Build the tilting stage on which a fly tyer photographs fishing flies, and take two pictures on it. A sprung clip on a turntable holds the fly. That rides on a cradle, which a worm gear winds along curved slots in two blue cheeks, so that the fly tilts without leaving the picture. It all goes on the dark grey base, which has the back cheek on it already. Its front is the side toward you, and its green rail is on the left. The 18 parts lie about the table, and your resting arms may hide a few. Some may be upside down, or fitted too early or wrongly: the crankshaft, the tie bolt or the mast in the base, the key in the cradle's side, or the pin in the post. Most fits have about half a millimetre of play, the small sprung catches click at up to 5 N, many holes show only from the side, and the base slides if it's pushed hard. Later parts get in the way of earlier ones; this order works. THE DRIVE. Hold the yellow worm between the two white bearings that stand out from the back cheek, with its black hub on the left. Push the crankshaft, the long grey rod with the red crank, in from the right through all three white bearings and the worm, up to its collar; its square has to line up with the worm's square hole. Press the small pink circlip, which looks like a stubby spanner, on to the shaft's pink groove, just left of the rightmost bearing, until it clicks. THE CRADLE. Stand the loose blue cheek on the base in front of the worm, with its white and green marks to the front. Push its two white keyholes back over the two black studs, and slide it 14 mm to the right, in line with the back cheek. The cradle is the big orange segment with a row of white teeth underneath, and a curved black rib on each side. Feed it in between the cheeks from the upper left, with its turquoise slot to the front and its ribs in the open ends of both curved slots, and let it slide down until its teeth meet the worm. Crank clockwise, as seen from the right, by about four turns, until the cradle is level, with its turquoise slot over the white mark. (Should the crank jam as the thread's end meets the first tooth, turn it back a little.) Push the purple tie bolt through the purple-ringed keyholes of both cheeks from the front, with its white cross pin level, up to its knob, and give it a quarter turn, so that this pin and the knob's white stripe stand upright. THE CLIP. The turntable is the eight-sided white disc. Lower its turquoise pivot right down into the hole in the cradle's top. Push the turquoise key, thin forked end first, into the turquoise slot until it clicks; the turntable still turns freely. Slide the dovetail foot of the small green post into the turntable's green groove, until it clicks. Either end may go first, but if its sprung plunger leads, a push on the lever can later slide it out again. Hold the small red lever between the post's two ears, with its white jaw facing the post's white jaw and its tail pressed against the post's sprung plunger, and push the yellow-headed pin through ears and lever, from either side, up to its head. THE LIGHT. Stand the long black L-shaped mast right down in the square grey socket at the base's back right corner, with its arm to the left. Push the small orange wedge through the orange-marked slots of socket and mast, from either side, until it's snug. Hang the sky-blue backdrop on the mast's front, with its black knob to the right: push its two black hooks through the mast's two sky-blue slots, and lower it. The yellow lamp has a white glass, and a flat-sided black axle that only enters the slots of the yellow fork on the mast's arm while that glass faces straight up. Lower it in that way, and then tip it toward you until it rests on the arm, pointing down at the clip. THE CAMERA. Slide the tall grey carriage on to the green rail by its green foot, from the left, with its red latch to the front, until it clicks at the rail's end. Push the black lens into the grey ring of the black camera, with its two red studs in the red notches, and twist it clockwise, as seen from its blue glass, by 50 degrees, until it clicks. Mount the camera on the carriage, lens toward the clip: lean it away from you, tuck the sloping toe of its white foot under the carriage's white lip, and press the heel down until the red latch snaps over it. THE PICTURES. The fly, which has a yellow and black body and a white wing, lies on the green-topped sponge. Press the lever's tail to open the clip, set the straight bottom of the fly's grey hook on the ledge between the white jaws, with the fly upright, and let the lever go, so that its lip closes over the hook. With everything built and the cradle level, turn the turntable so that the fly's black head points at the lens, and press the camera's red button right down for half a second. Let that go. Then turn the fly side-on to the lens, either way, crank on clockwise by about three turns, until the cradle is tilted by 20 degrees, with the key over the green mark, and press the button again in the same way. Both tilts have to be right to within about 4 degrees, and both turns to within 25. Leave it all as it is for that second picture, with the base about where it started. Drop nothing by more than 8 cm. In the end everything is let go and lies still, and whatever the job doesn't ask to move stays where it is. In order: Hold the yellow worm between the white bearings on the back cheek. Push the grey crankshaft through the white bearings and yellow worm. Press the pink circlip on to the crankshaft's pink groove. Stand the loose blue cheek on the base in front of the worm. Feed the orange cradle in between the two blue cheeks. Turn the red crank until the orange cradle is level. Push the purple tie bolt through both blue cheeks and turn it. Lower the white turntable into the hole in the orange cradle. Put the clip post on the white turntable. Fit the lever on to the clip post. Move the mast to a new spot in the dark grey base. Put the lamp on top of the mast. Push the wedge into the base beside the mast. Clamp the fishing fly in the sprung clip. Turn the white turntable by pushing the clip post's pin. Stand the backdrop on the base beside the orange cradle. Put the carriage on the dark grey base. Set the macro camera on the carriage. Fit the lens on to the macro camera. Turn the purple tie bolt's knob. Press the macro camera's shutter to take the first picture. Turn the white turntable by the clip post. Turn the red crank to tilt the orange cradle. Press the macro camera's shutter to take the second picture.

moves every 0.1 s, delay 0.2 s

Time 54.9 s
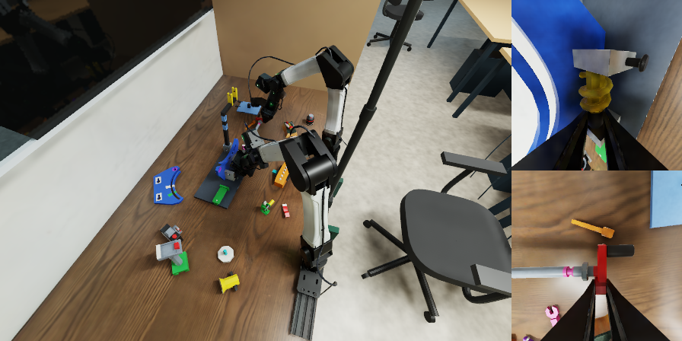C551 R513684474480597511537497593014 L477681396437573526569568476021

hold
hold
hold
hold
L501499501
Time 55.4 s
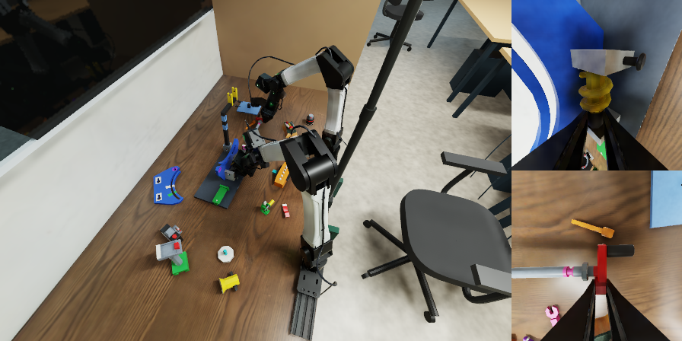C551 R513684474480597511537497593014 L477681396436573525568569474021

L502499502499501500490
L501499501
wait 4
R498500500
R496500500
R496500500
R496500500
R497500501
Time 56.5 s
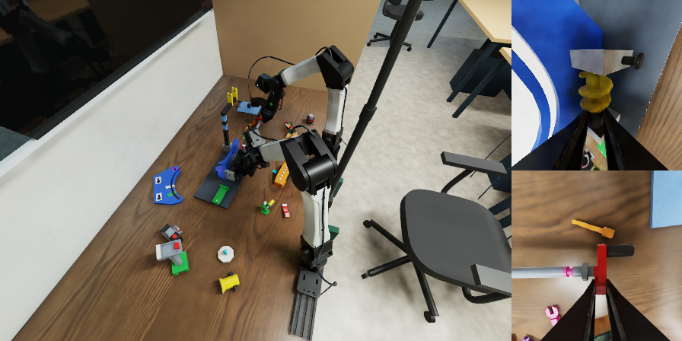C551 R513684473480597511537497593014 L477681396436573524568569473021

R497500501
R497500501
R497500502
R497500502
R498500502
R498500502
R498501501
R499502501
R500503500
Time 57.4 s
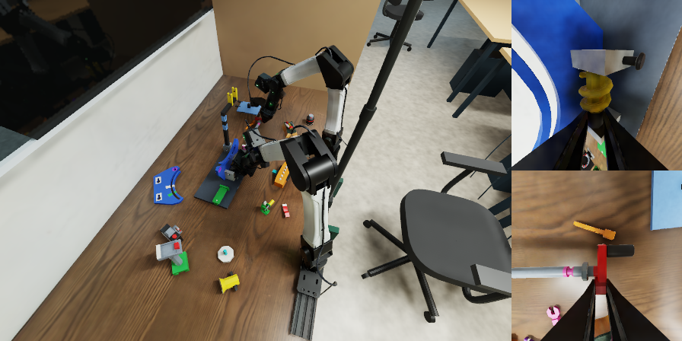C551 R512683474479597512537497593014 L477681396436573524567569473021

R501503500
R500501500
hold
hold
hold
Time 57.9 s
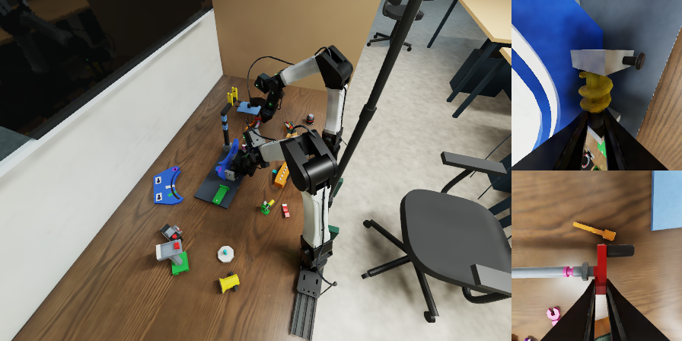C551 R512684474480597511537497593014 L477681396436573524567569473021

R500500498
R499500495
R498500493
R498500492
R499501493
R500501493
R500501491
R500501489
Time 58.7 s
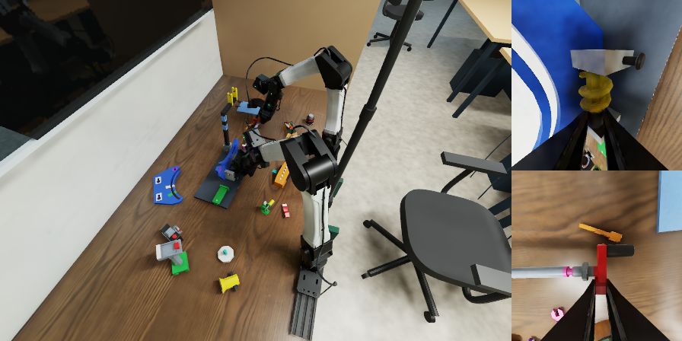C551 R510684471480597512537497593014 L477681396436573524567569473021

R499501486
R500501485
R501501485
R501500485
R501499485
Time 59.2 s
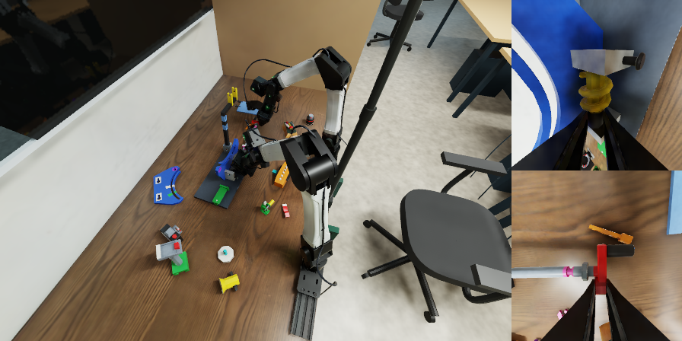C551 R508685467480597511536497593014 L477681396436573524567569473021

R501498485
R503497490
R503496491
R503495491
R502496490
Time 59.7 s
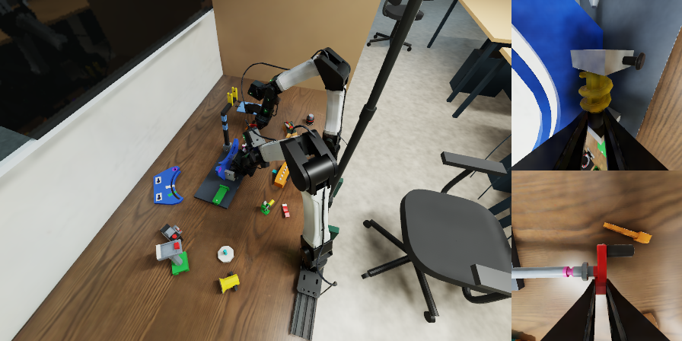C551 R506685462481598510536498593014 L477681396436573524567569473021

R502496490
R502497489
R501498487
R502500488
R503500490
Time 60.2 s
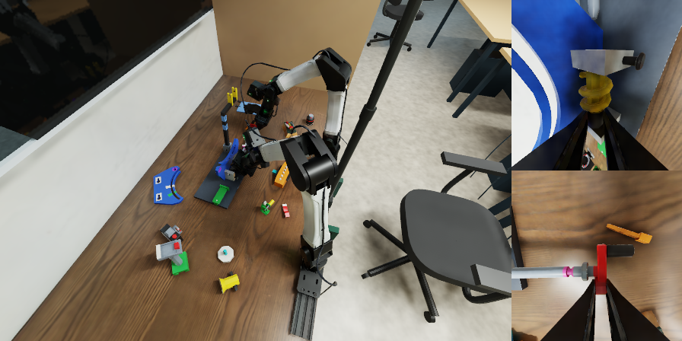C551 R506684460481597512535495593014 L477681396436573524567569473021

R503501491
R503501492
R503501492
R503501492
R503500494
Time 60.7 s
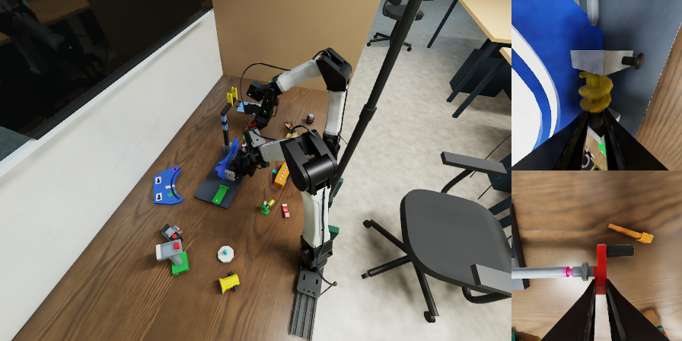C551 R506684459481597512536495593014 L477681396436573524567569473021

R503498499
R502498501
R501498501
R501498501
R501498501
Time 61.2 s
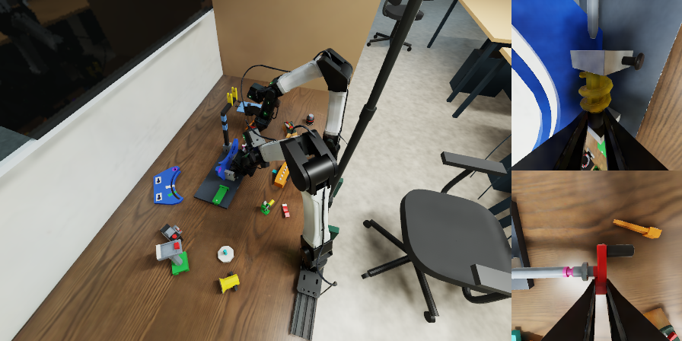C551 R506685458480597512538497592014 L477681396436573524567569473021

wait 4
R500500499
R499500497
R499500495
R498500494
R497500492
R497501490
R496501489
R496502488
